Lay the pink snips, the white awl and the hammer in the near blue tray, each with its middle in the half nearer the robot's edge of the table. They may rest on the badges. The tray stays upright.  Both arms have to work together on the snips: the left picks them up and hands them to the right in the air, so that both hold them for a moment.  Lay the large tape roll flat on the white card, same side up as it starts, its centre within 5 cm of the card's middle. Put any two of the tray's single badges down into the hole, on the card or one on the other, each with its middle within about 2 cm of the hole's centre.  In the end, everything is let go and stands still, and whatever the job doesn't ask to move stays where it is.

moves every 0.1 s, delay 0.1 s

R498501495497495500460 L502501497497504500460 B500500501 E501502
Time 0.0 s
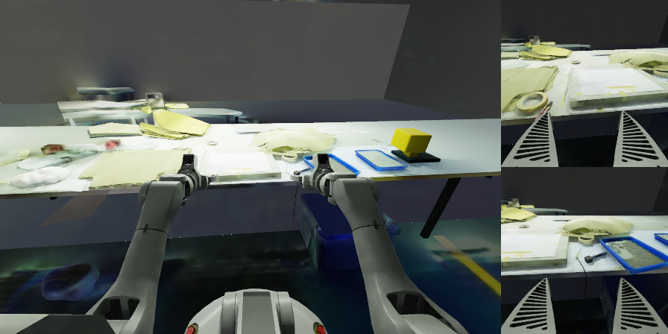C527 R556612444499543591600499502119e551594287 L444612443499541591600501500119e431594286 E500527

R496503490494490500460 L505502494494507500460
R497502486492486499460 L506501492492510501460
R498502485491484498474 L507501491491512501479
R499502484490484497481 L506500489490513502486
R498502484490484497500 L504500489490513502500
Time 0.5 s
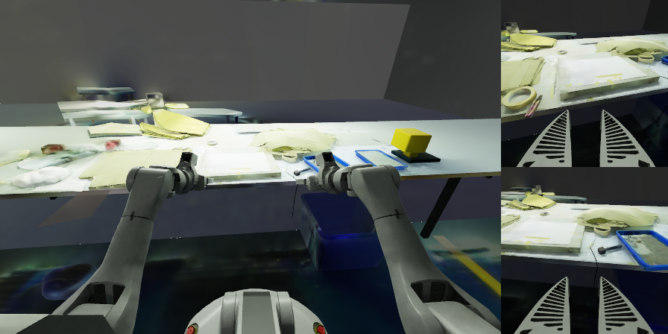C527 R552615437478555581596500526048e564591292 L449615438515554583598501482052e422587291 E500527

R499502484491484496500 L503501488490513503500
R501502484491484495500 L501501487490513504500
R502502484491484495500 L500500486489513504500
R503500485492484495500 L497499485490512504500
R502498487493484494500 L495498483491511505500
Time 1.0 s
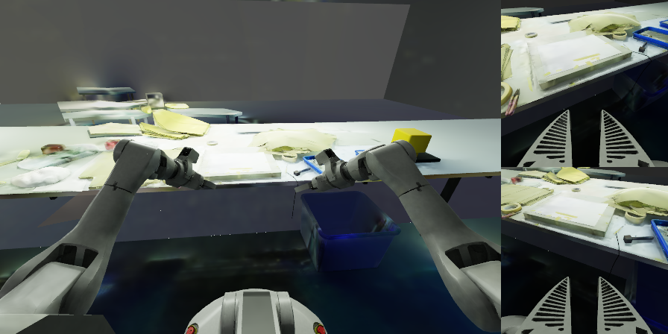C527 R548618427461569560584500554048e582581299 L453617430530569566591500459052e408572299 E500527

R502497487493484493500 L495499481490512506500
R502496488493484493500 L493498478490512506500
R503494489494484493500 L489495478491511506500
R504493490496484493500 L487495472491511507500
R504493489496484493500 L486494469491511507500
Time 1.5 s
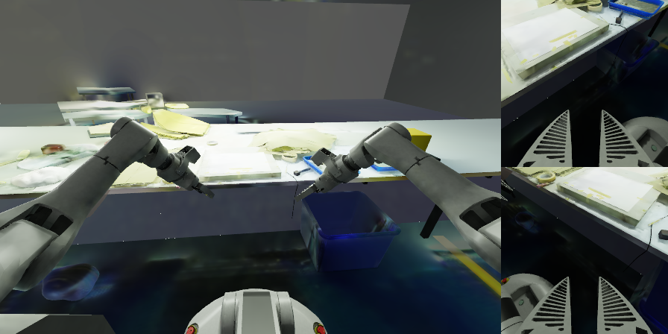C527 R545621418454581537564501577048e592567307 L452620416534583544579499439052e399554304 E500527

R504495490497486493500 L483492468493509507500
R505494492498487494500e509474511 L483491469495507506500
R504496493498489495500e509476508 L486494471495506505500
R506490495499490495500 L486496470495505505500e485474492
R503492492499488495500 L485494468496505505500e484473489
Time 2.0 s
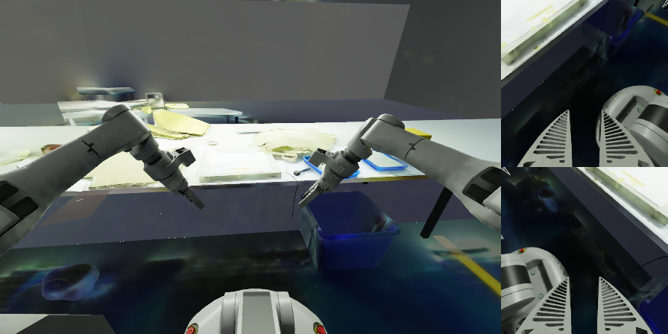C527 R546621411457588521545501590048e595557311 L447619399531591529570498429052e391541303 E500527

R503496491499488495500 L481492474497504506500
R505497491499489495500e506481505 L482494472496504506500
R505498489499488494500e507479504 L485494468496505505500
R507491494500489495500 L483491474498504505500
R507491491500488496500 L485495470496505505500
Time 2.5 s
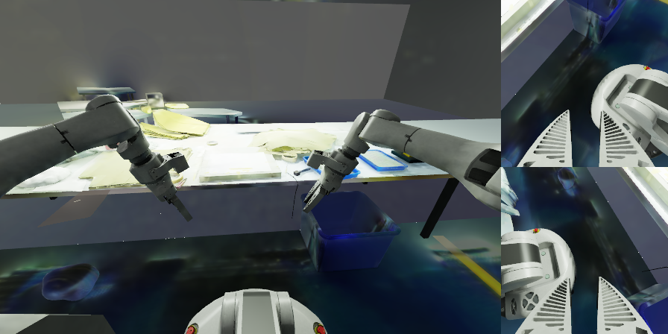C527 R548622404462592509525501597048e597550313 L439618383524595520564500423052e385529298 E500527

R509496488500487495500 L484495469496505506500
R510497488500488495500 L485493473497505505500
R511493489501488497500 L486491473498505505500
R513491488501487497500 L485493469497505506500
R513492488501488497500 L486495471497505506500
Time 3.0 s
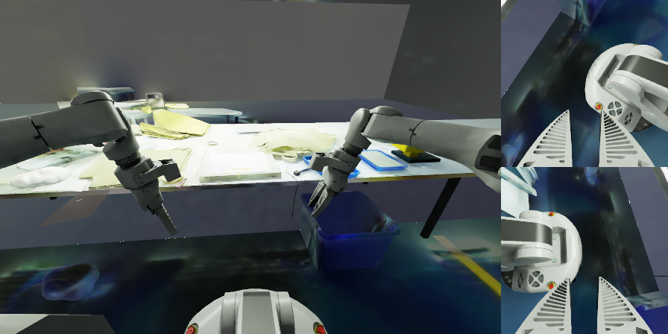C527 R554623396469595500503501600048e601543313 L432618366516598510556499417052e382520292 E500527

R515489488501487498500 L486491474498505505500
R520491485501486498500 L486492471498505506500
R521488489502488499500 L487494472498505506500
R522488487502488499500 L487490476499505505500
R525489483501486499500 L486490474499505506500
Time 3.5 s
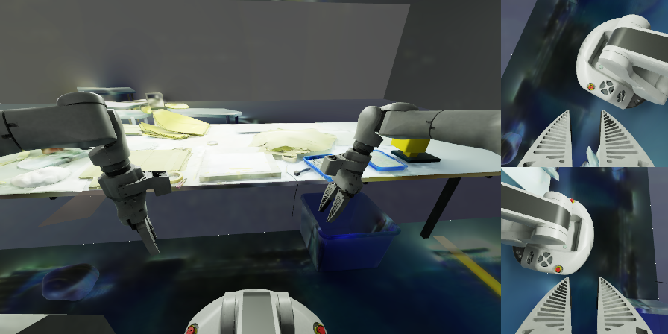C527 R563621387473596494480501598048e607534310 L426617351507600503548499412052e379512287 E500527

R523489485501487500500e510477492 L487493473499505506500e497479487
R523486489502487500500 L488490476500505506500e498476487
R525487488503486500500 L488485480501505506500
R524490486502487499500 L489486483501505505500
R524491485501488499500e507483493 L489487484502505506500
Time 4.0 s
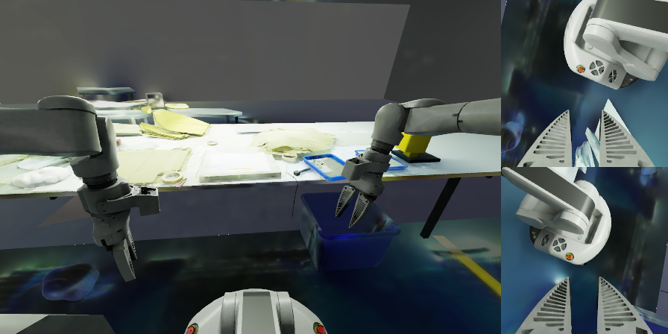C527 R576619378477597488458501591048e612526306 L419617334496600496540498408052e378503281 E500527

R521490487501489500500 L490491480501504505500e503474489
R516489493502490500500 L492487489502504505500
R514493492501492500500 L492485498503504504500
R510496495501495500500 L496493497502503502500
R508496496501496500500 L498495496501502502500
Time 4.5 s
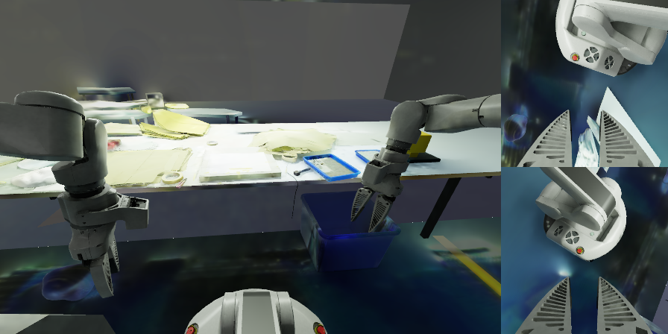C527 R584616372480597486444500583048e614521303 L414615324489599495535499406052e379495277 E500527

R508497494501496500500e501488498 L497497493e505485498
R510498494501496499500e500485499 L496497492500502502500
R504492501502496500500 L497494499502502502500
R503493501501496500500 L498497497501502502500
R505497497500497500500 L497499495
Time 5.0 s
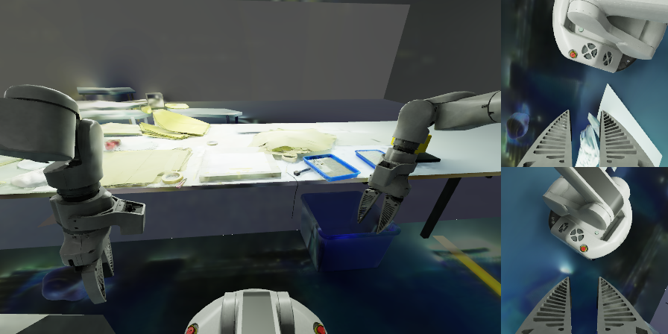C527 R588615370482597486439500579048e615517302 L414615320486599495532499405052e380491275 E500527

R505498496500497500500e499488500 L496499495500501502500e505487499
R506499496e498485501 L497497497e507484500
R501493504 L497497501
R498495504 L499498503
R498498501
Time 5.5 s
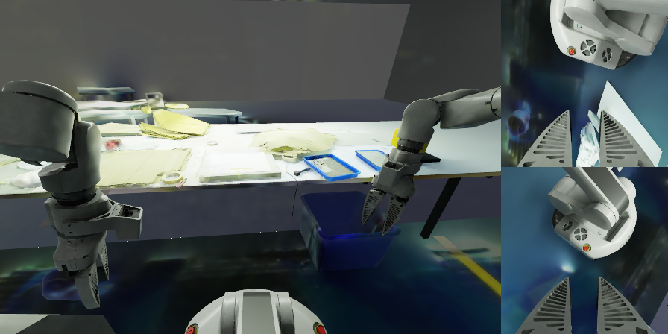C527 R591615368483597485437501577048e614514303 L412614318484599495531500405052e381488275 E500527

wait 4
B505501500
B510502499
B515503499
B519504499
B520505499
B521506498
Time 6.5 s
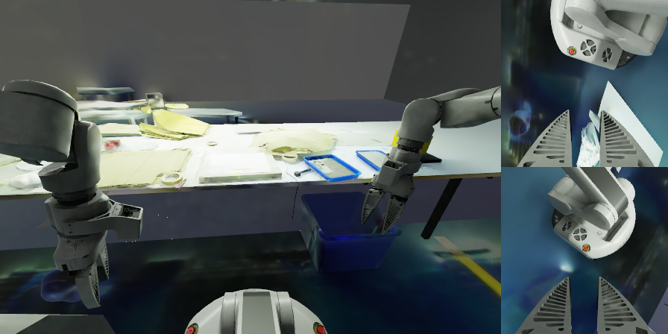C527 R592615368482597485436500577048e616514302 L414614317484599495532500405052e384487274 E500527

B521506498
B521506498
B522506498
B522506498
B522506498
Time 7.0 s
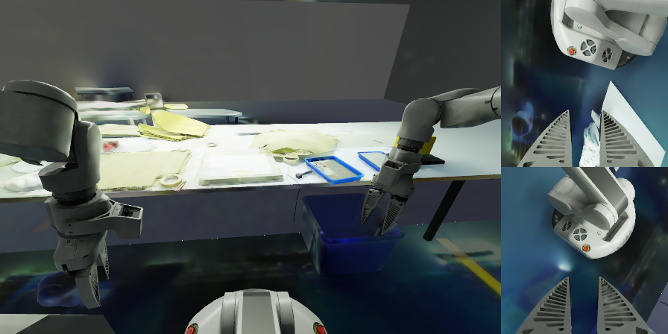C527 R593612366482597485436500577048e617511300 L415611316484599495532500405052e385485272 E500527

B522506498
B521506498
B521506498
B521506498
B521506498
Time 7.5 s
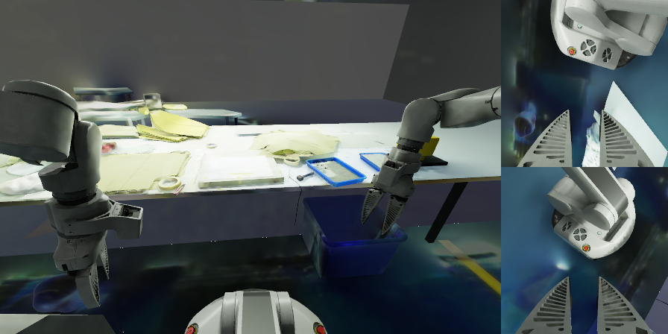C527 R597614367482597485437500578048e621513301 L419613318484599495531500405052e388487275 E500527

B522506498
B522506498
B522506498
B522506498
B521506498
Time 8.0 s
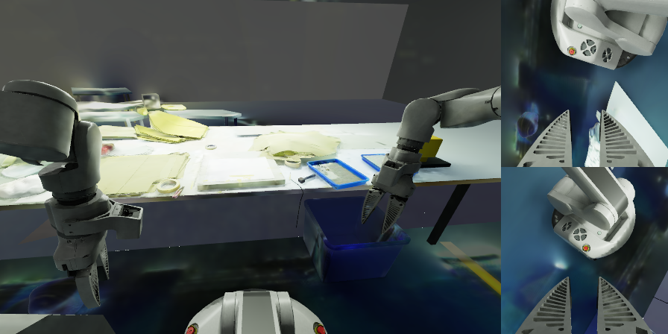C528 R594615369482597485437500577048e618514303 L416614319484599495531500405052e386488276 E500527

B521506498
B521505498
B521505498
B522505497
B522506497
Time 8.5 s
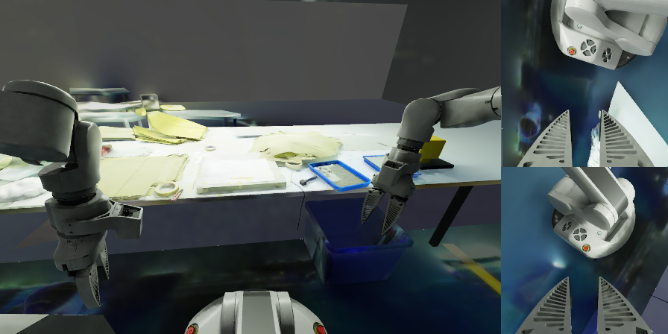C527 R594615369482597485436500577048e619514303 L417615318484599495532500405052e386488274 E500527

B522506498
B522506498
B521506498
B521506498
B521506498
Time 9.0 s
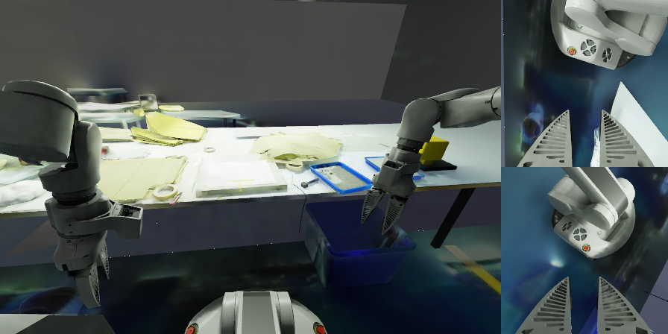C527 R594611369482597485437500577048e618510303 L416611319484599495531500405052e385484276 E500527

B521506498
B522506498
B522506498
B522506498
B522506498
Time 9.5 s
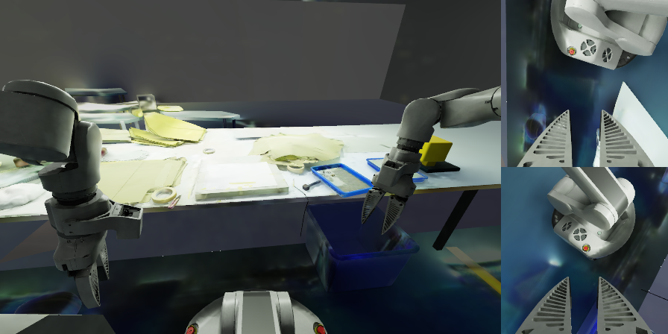C528 R593614367482597485437500577048e617513301 L415614317484599495531500405052e384487274 E500527

B521506498
B521506498
B521506497
B521506498
B522506498
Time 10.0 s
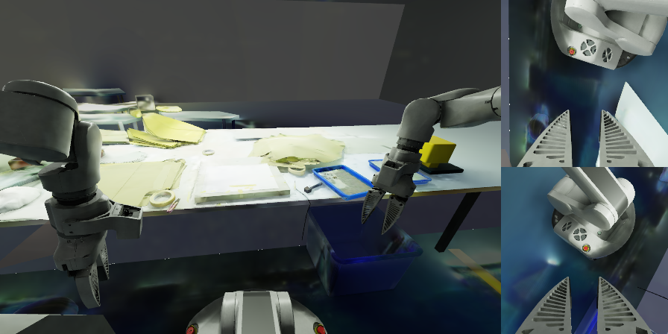C527 R593614368482597485437500577048e617513302 L416613318484599495531500405052e385486274 E500527

B522506497
B522506498
B522506498
B521506498
B521506498
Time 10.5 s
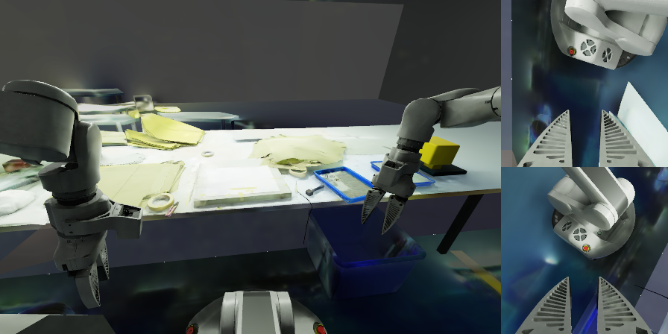C527 R593614369482597485437500578048e617513302 L415613319484599495531500405052e385487276 E500527

B521505498
B521505497
B522505497
B522506498
B522506498
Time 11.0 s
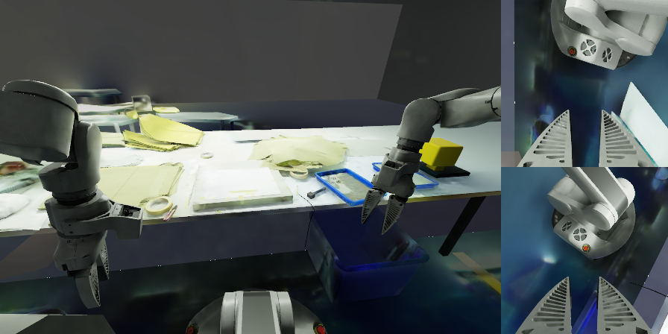C527 R594613369482597485436500577048e618512303 L417612318484599495532500405052e386485274 E500527

B522506498
B521506498
B521506498
B521506498
B521506498
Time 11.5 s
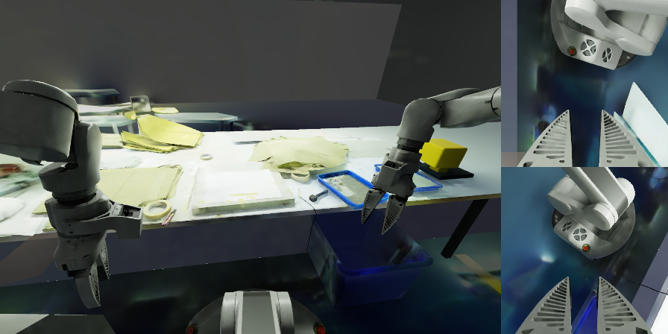C527 R593615368482597485437500578048e616514302 L414614319484599495531500405052e384488275 E500527

B521506498
B522506498
B522506498
B522506497
B522506497
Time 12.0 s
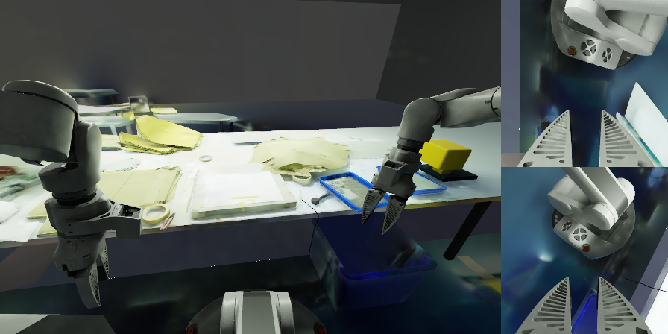C527 R594613368482597485438500578048e617512301 L415612320484599495530500405052e384485277 E500527

B521506498
B521506498
B521506498
B521506498
B521506498
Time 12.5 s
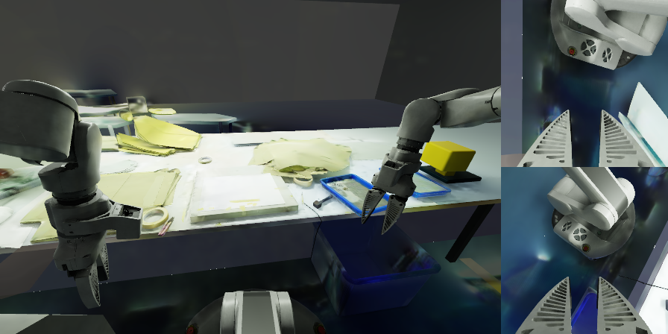C528 R598615368482597485436500577048e623514302 L421615316484599495532500405052e391488272 E500527

B522506498
B522506498
B522506498
B522506498
B521506498
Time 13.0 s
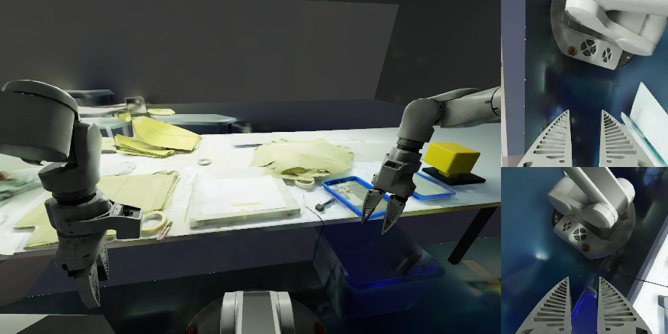C527 R593611370482597485437500577048e617510304 L415611320484599495531500405052e384484277 E500527

B521506498
B521506497
B521506498
B521506498
B522506498
